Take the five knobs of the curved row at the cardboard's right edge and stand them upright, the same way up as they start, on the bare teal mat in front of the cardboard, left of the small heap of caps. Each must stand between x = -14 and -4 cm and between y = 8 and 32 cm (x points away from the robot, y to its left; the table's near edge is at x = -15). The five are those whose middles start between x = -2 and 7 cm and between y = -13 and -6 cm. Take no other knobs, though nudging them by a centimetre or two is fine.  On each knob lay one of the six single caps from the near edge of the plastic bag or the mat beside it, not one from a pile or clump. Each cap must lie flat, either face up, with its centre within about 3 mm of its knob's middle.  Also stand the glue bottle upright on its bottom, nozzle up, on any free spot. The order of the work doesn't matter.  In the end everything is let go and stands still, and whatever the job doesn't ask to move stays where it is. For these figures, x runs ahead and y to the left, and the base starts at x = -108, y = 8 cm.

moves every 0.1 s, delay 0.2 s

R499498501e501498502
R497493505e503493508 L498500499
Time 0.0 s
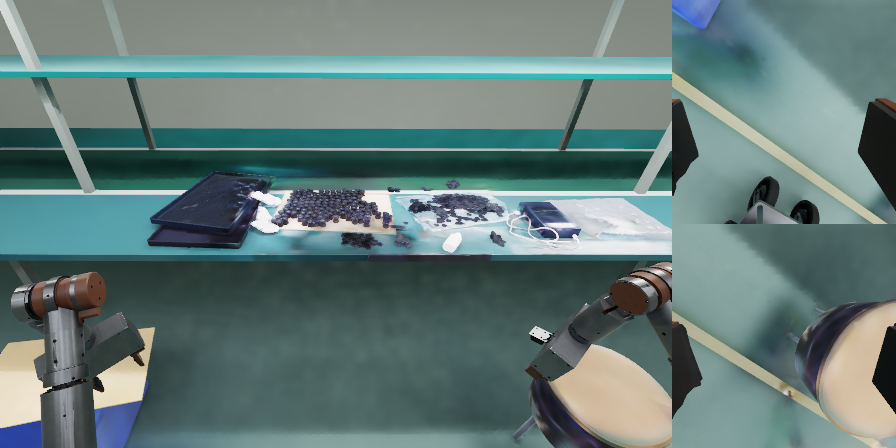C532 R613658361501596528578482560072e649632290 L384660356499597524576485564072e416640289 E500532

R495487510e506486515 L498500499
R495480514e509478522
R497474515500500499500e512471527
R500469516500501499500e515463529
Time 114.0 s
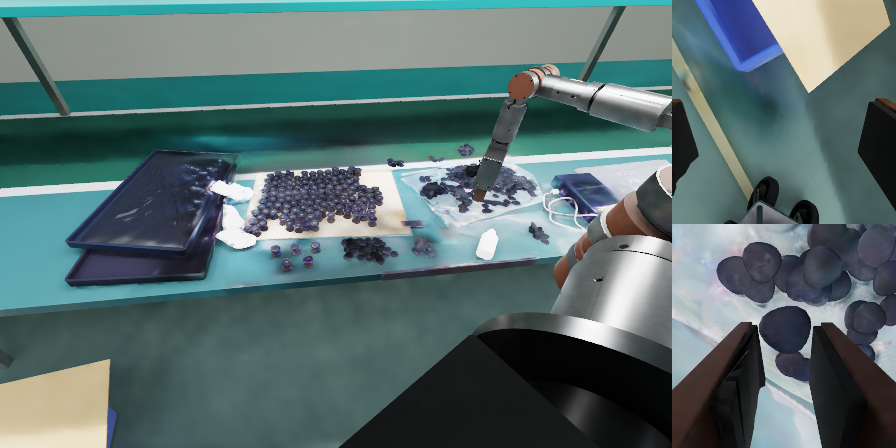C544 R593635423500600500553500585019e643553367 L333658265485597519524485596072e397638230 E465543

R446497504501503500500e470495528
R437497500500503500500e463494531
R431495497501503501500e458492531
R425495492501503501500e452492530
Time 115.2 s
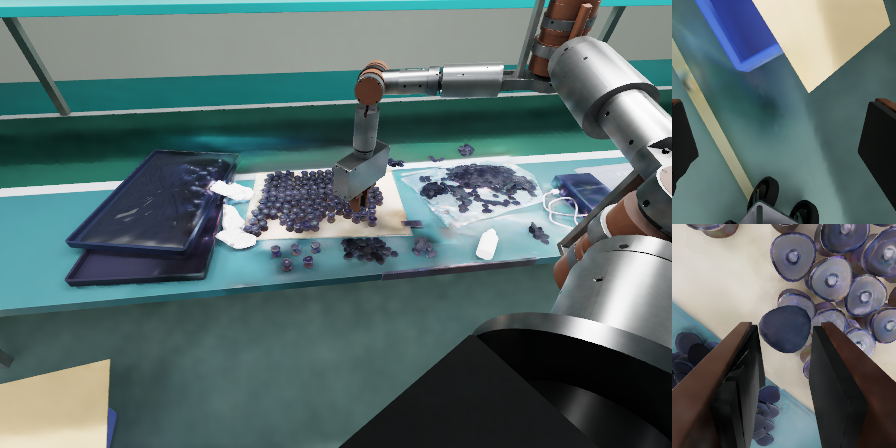C544 R505632402498600501569500573019e582545396 L333658265485597519524485596072e397638230 E465543

R453502449499503500500e446496495
R459503450500503499500e450496492
R467504454500502499500e455497491
R473503459499502499500e463498490
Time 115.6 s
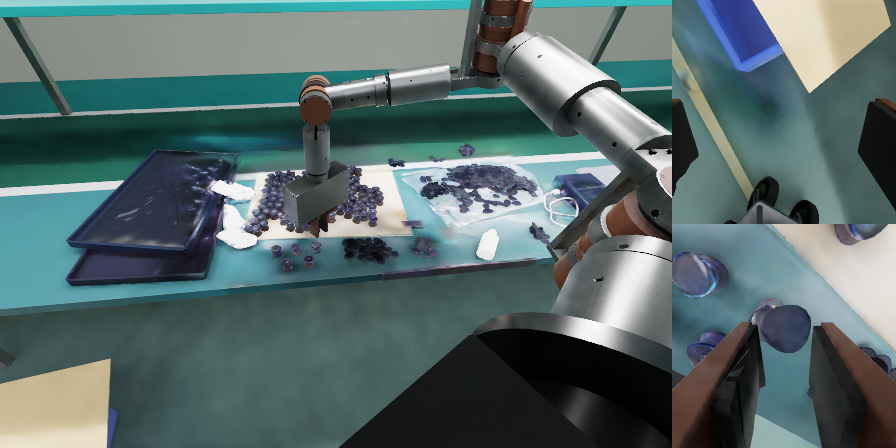C544 R484633381499600500573500568019e560543395 L333658265485597519524485596072e397638230 E465543

R481502467e471499491
R487502475500501500500e479499493
R493501486e488499496
R497501495e495500498
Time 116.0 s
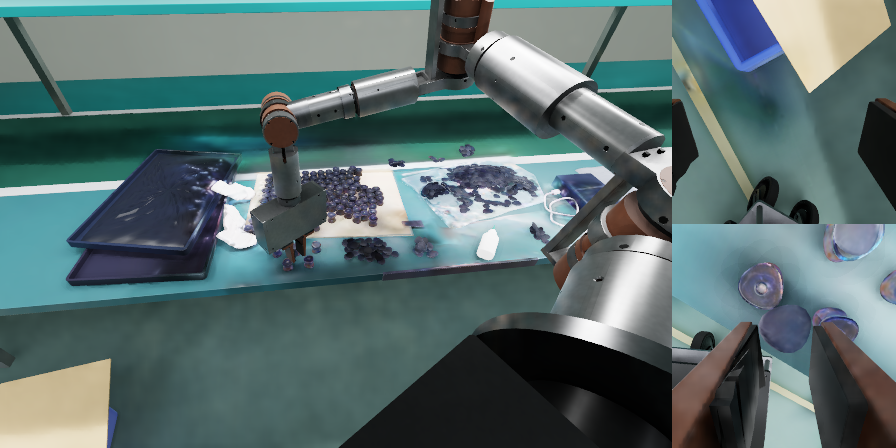C544 R475634366500600500575500566019e547542392 L333658265485597519524485596072e397638230 E465543

hold
hold
hold
hold
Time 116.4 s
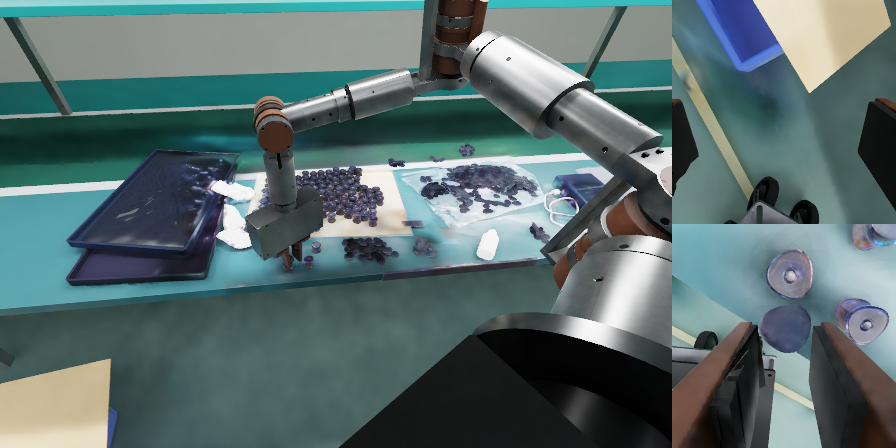C544 R474634365500600500575500566019e544542391 L333658265485597519524485596072e397638230 E465543

R498503503
R496506506
R496506507
R497506506
R496506505
R497504504
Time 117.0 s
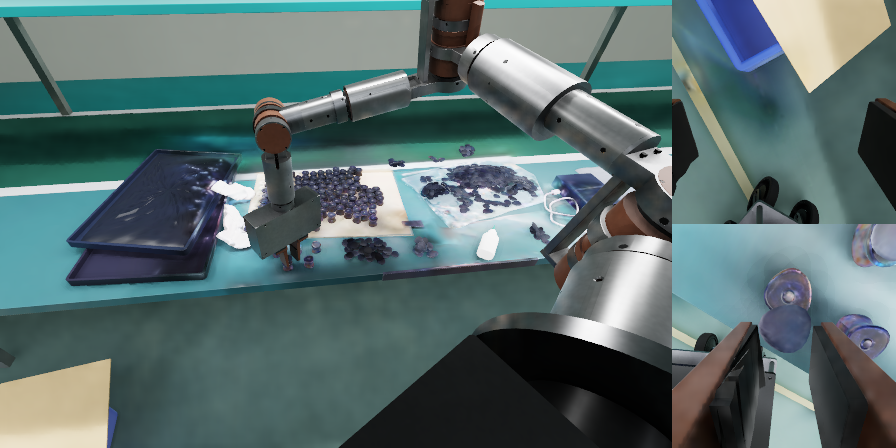C544 R473636367500600499575501566019e544543391 L333658265485597519524485596072e397638230 E465543

R499505502
R500506500
R500505500
R500504500
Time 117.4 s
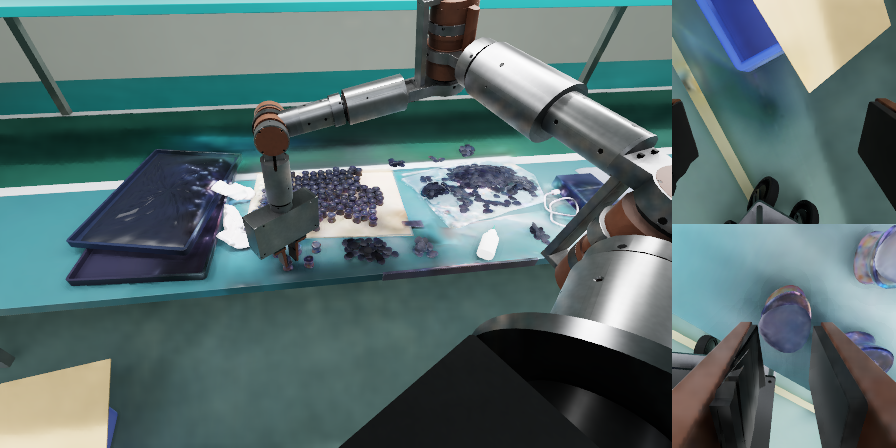C544 R472638368500600499575501566019e543545391 L333658265485597519524485596072e397638230 E465543

R500503500
R500502500500500500514
R500501500500500500508
hold
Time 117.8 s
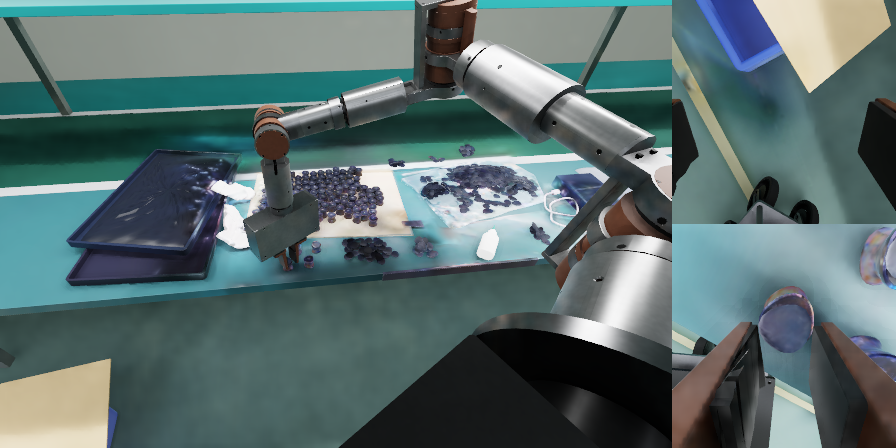C544 R472639368500600499575501566028e543545391 L333658265485597519524485596072e397638230 E465543

hold
hold
hold
hold
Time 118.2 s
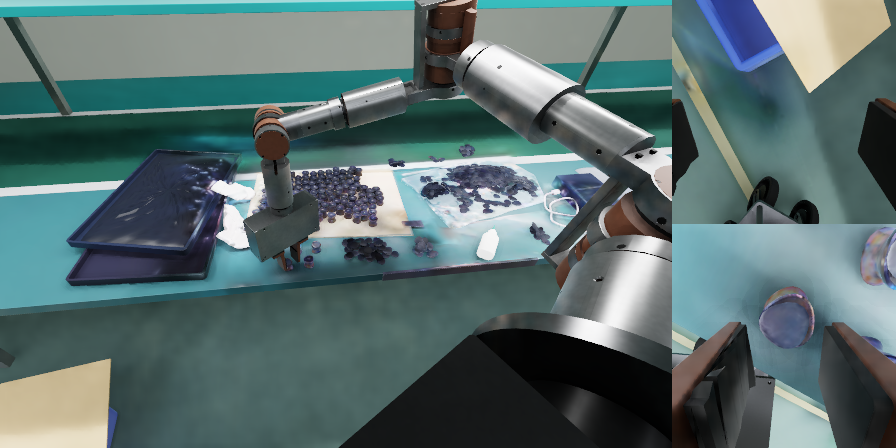C544 R472639368500600499575501566027e543545391 L333658265485597519524485596072e397638230 E465543

R500494500
R500488500
R500486500
R500491500
R499497500
hold
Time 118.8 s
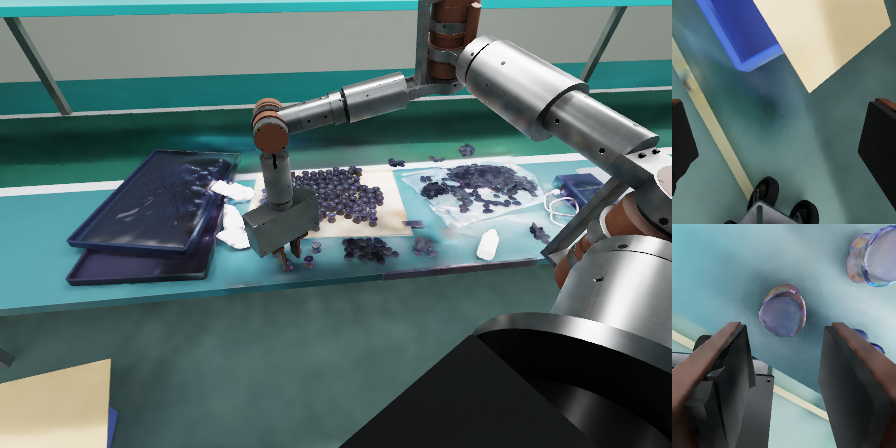C544 R472635369500600500575500566027e543544391 L333658265485597519524485596072e397638230 E465543

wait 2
R501500501e500500500
R502500504500498500500e503500501
R504500508501497500500e505501502
R506500513502496500500e509501503
R509500517502494501500e513500504
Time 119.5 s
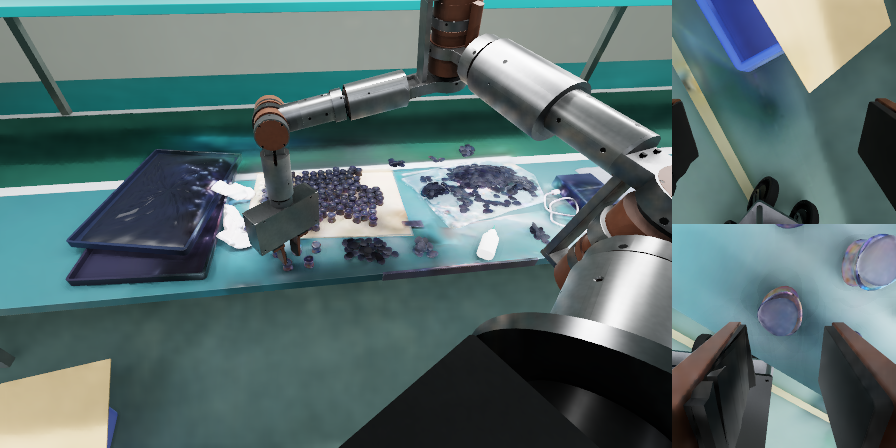C544 R473635370500600500574500568027e545543391 L333658265485597519524485596072e397638230 E465543

R511500520502494501500e516500505
R513499524502493500500e518501505
R515499526503491500500e521501506
R518500529503490501500e524501506
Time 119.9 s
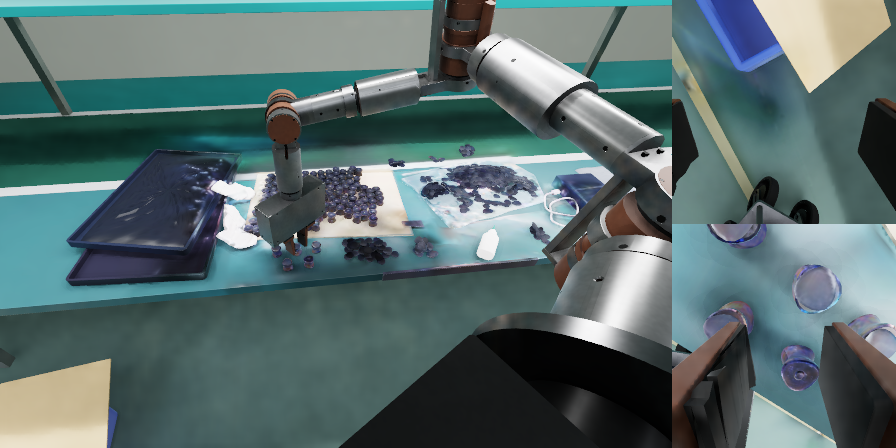C544 R477635378499600503566498575027e552543393 L333658265485597519524485596072e397638230 E465543

R521499531503489500500e527501506
R525499533504489499500e529502505
R526499533504488500500e531502504
R530499536505487499500e534502504
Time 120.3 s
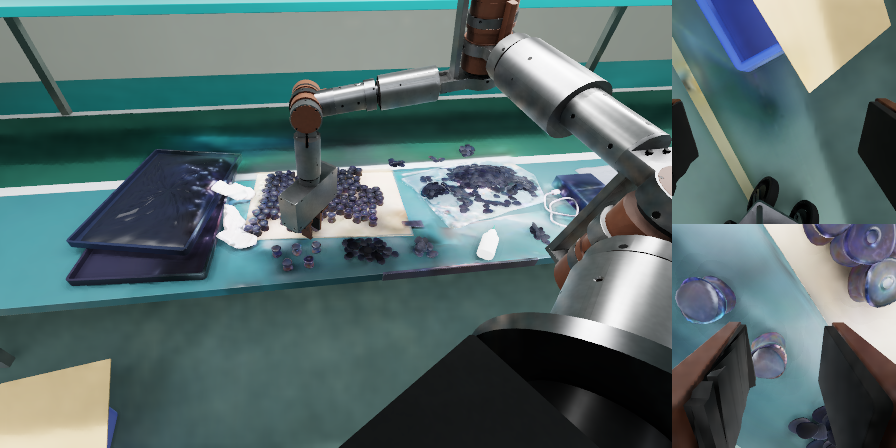C544 R486635392498600508551494585027e562544396 L333658265485597519524485596072e397638230 E465543

R533499537505487498500e534502502
R535499536505486498500e536502501
R539500535505486497500e538503499
R542499535505486496500e539503498
